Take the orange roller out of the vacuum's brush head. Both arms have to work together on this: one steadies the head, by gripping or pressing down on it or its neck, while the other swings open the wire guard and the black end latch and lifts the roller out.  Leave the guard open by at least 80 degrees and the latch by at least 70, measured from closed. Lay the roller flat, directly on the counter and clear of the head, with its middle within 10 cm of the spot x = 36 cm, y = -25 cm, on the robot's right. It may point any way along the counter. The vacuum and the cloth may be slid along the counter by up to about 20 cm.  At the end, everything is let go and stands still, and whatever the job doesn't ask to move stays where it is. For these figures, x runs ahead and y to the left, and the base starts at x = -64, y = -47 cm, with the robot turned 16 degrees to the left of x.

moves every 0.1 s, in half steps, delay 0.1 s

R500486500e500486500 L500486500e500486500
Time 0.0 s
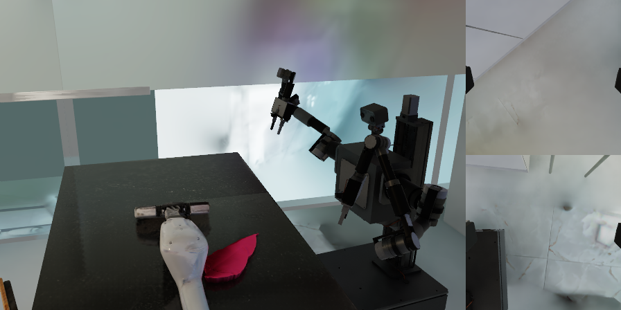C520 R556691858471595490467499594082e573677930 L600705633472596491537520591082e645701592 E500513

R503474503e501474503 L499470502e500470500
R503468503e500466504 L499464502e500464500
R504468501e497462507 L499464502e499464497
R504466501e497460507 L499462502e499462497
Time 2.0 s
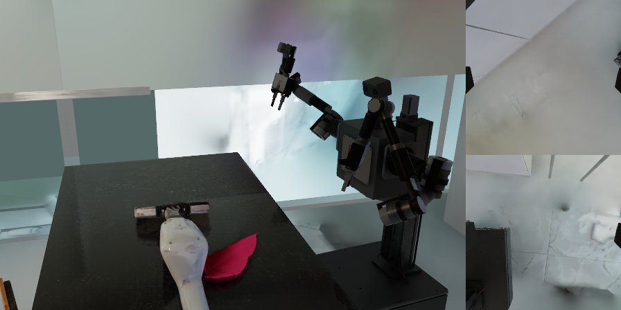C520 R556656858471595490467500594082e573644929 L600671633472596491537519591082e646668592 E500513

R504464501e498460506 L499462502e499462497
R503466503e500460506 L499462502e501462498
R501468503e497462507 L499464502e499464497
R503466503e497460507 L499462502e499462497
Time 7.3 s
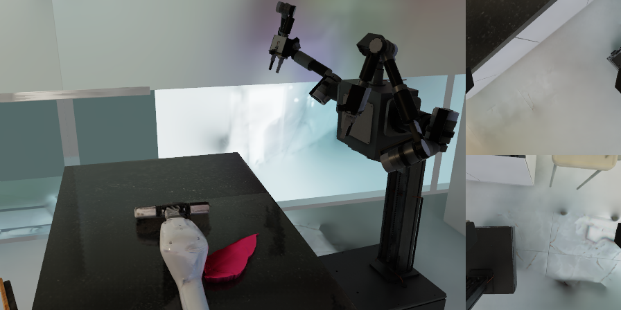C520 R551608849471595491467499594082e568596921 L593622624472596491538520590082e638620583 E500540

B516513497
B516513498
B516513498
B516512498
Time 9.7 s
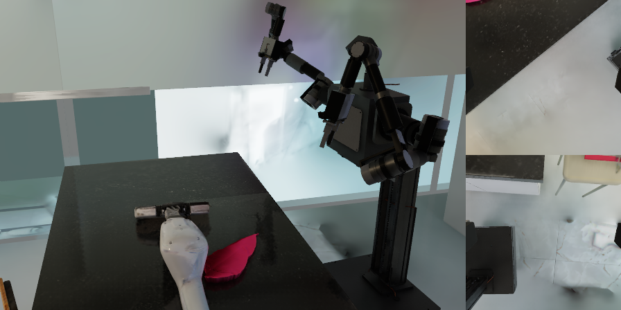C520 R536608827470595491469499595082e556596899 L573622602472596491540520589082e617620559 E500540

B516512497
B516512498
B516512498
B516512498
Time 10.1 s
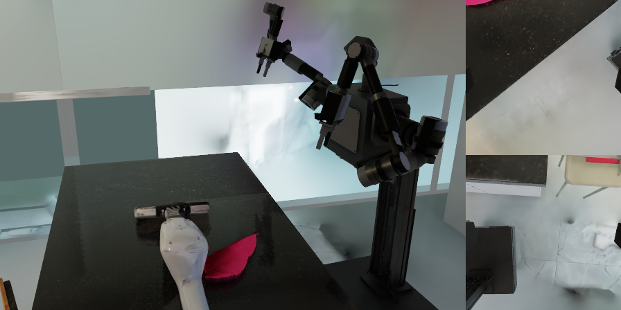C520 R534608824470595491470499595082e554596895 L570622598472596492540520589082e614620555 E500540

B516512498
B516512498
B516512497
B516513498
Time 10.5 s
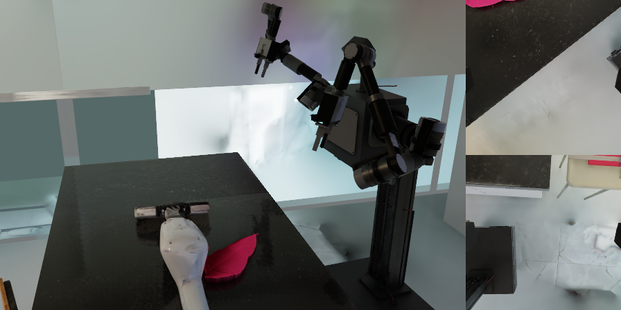C520 R531608820470595491470499595082e551596892 L566622594472596492541520589082e610620551 E500540

B516513498
B516513498
B517512497
B517512497
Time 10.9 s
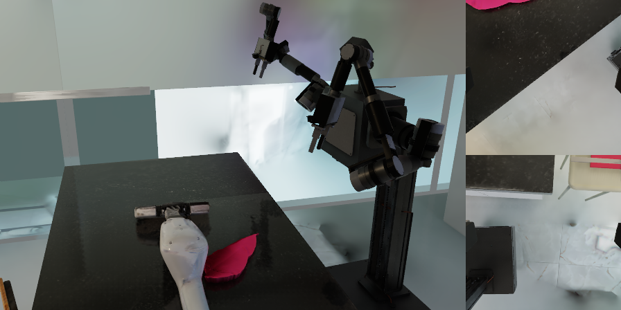C520 R529608817470595492471499596082e549596888 L563622590472596492541520589082e607620547 E500540

B517512498
B516512498
B516513498
B516512498
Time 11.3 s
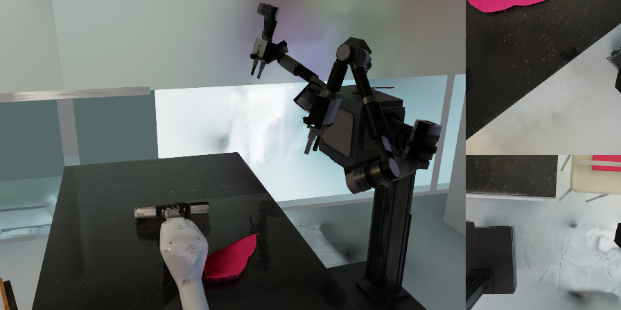C520 R526608813470595492471499596082e547596884 L559622587472596492541520589082e603620544 E500540

B516512498
B516512498
B516512498
B516513497
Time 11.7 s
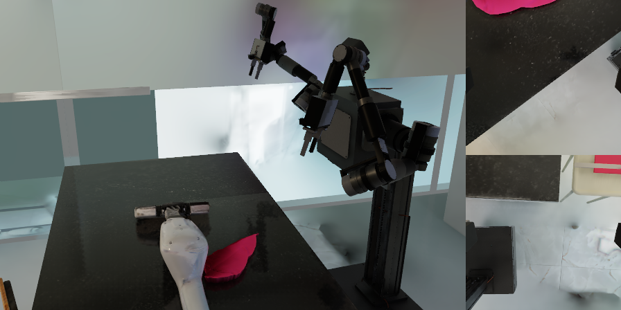C520 R524608810470595492471499596082e545596881 L556622583472596492542520589082e599620540 E500540

B516513498
B516513498
B516512498
B516512497
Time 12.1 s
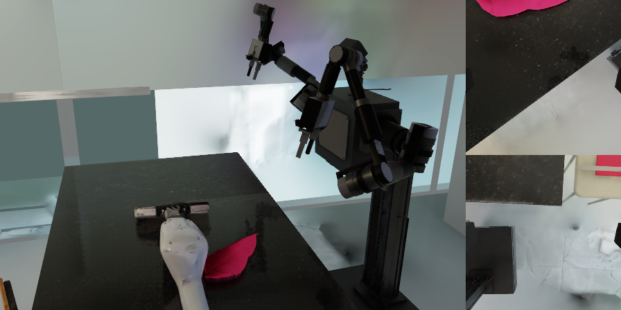C520 R521608806470595492472499596082e542596877 L553622579472596492542520588082e596620536 E500540

B516512497
B516512498
B516513498
B516513498
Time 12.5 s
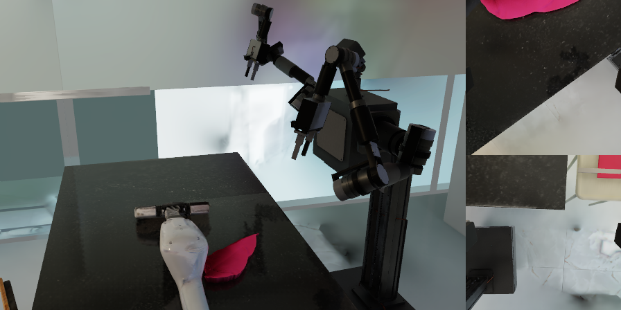C520 R519608803470595492472499596082e540596874 L549622576472596492543520588082e592620532 E500540

B516513498
B516512498
B516512498
B516512498
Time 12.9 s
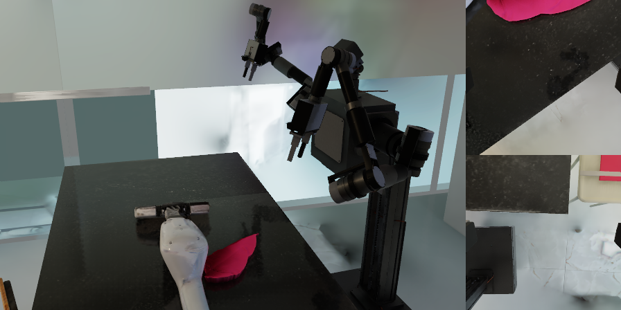C520 R516608799470595492473499596082e538596870 L546622572472596492543520588082e588620528 E500540

B516512498
B516512498
B516512497
B516512497
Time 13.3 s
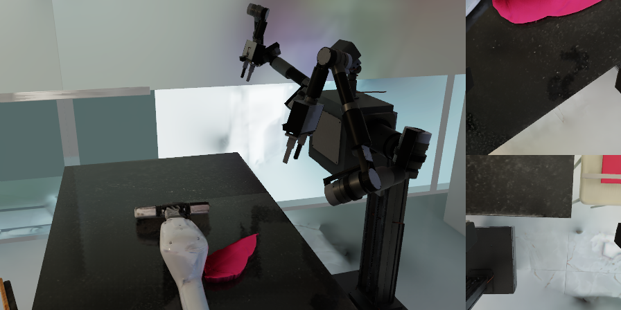C520 R514608796470595492473499596082e536596866 L542622568472596492543520588082e585620524 E500540

B516513498
B516513498
B517513498
B517512498
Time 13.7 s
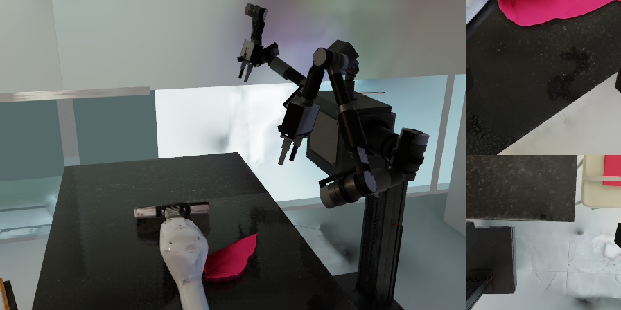C520 R511608792470595492473499596082e533596863 L539622565472596493544520588082e581620521 E500540

B517512498
B516512498
B516512498
B516512497
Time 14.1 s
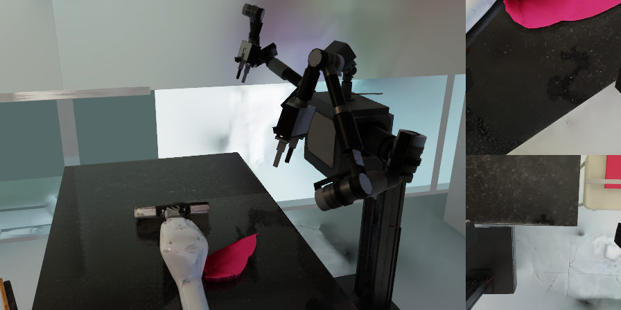C520 R508608788470595493474499596082e531596859 L535622561472596493544520588082e577620517 E500540

B516512497
B516513498
B516513498
B516513498
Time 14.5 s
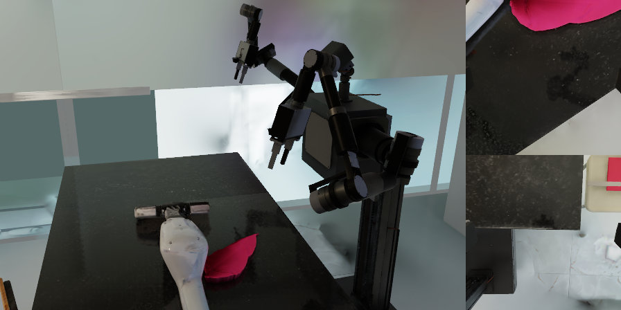C520 R506608785470595493474499597082e529596856 L532622558471596493544520587082e574620513 E500540

B516513498
B516512498
B516512498
B516512497
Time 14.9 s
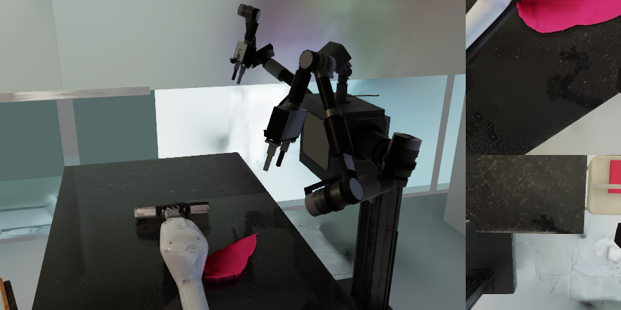C520 R503608781470595493474499597082e526596852 L528622554471596493545520587082e570620509 E500540

B516512497
B516512498
B516512498
B516513498
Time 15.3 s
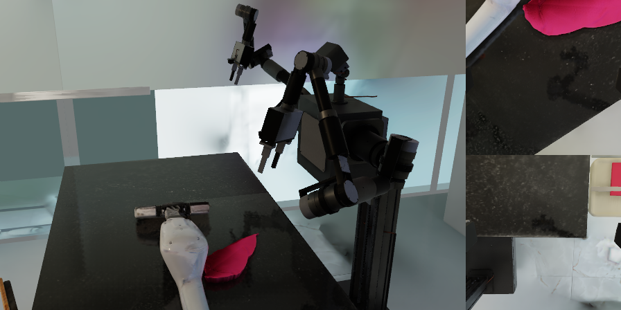C520 R500608778470595493475499597082e524596848 L524622551471596493545520587082e566620506 E500540

B516513498
B516513498
B516512498
B516512498
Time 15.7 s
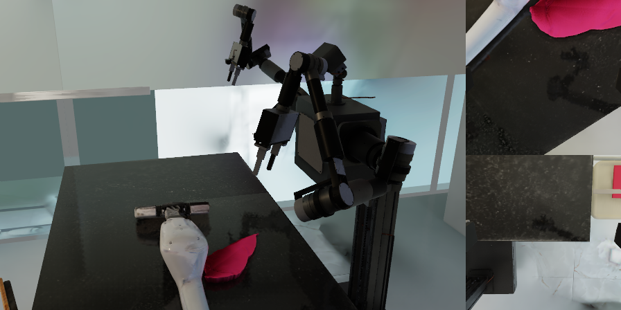C520 R498608775470595493475499597082e521596845 L521622547471596493545520587082e562620502 E500540

B516512498
B516512497
B516513497
B512510498
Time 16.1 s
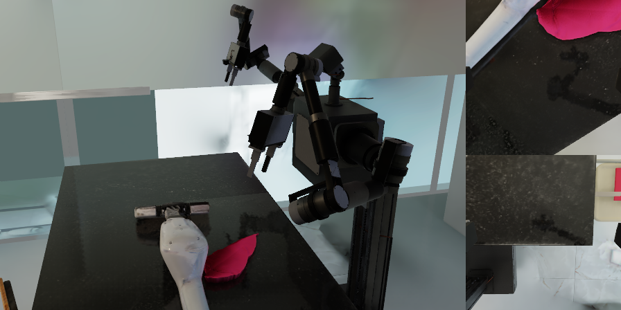C520 R495608771470595493476499597082e519596842 L517622543471596493546520587082e559620499 E500540

B508507499
B505504499
hold
hold
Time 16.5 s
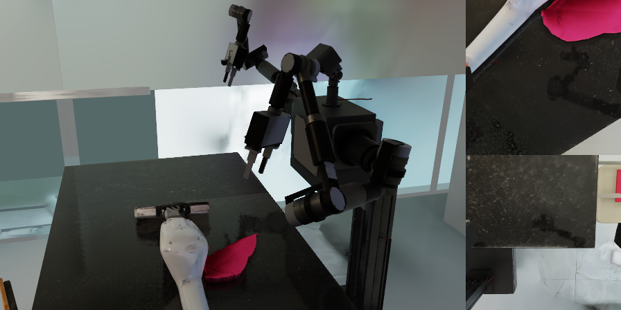C520 R494608770470595493476499597082e517596839 L516622542471596493546520587082e556620497 E500540

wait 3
R480516459498484501500 L474514526507472496500
R462536417495468503500 L448530554515446492500
R457546404496462501500 L441536565516440488500
R455546403498462501500 L442536563516438488500
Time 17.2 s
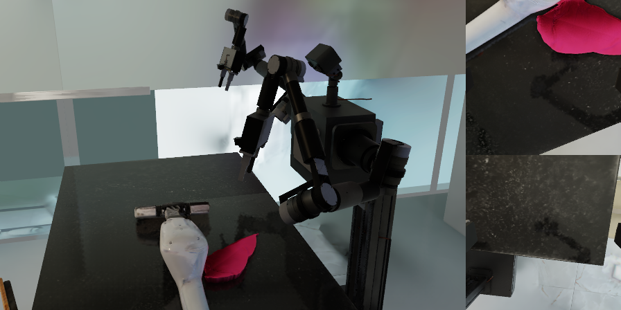C520 R487614756470594484458502591082e513597837 L507627550478597494515510598082e551619502 E500540

R455546403497464503500 L440536563516440488500
R457546404495464503500 L439536565516440488500
R459546404496462501500 L441534565515438490500
R457546404498462501500 L441534565515440490500
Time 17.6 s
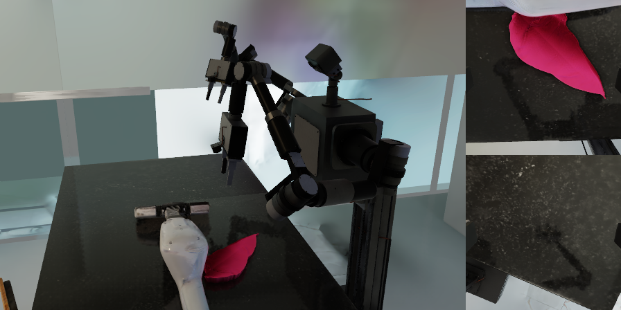C520 R478623735474593473434503575082e504599830 L494634564488599498468498595082e542618512 E500540

R458546402498462501500e454502457 L441536565516440488500
R458546402496464501500e454506455 L441536565516438488500
R457546404496464501500 L441536565517438490500
R458546402496462501500 L441536565517440490500
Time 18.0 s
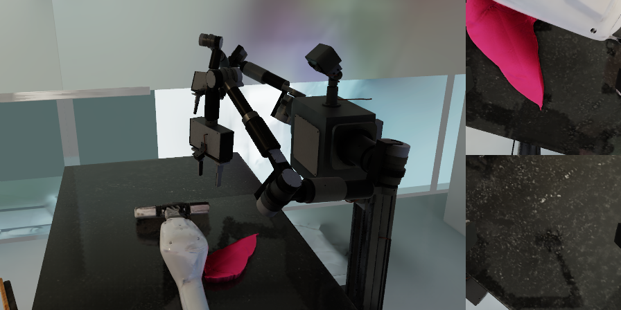C520 R468632714481591464416504554082e494601820 L481642578495600507428492569082e534619522 E500540

R458546402495462503500 L442536563516440488500
R458548402495464503500 L441534565516438488500
R458548400496464501500 L447542558513450491500
R460546400496462501500 L454548550510462492500
